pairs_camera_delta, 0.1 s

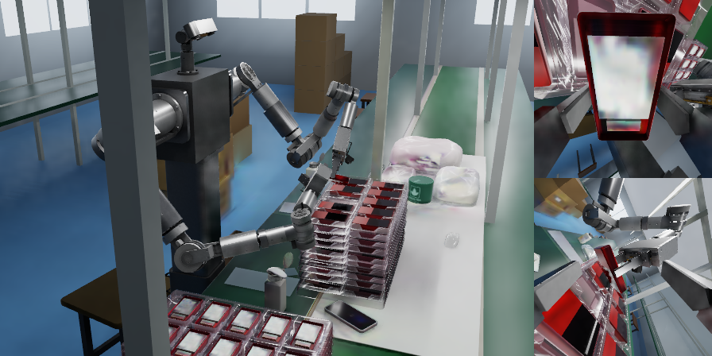R 169 -4 1829, 25 -37 89, 44 -78 -45, 80. L 229 -6 1939, -27 95 -17, -11 -20 -97, 59. Camera 978, 0 -94 -34

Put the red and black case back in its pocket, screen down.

R: position x=-4 y=+5 z=-11 rotation rx=+0.0 ry=+0.1 rz=+0.3 | L: position x=+9 y=+6 z=-1 rotation rx=+7.3 ry=+4.0 rz=-3.7 grip=-40
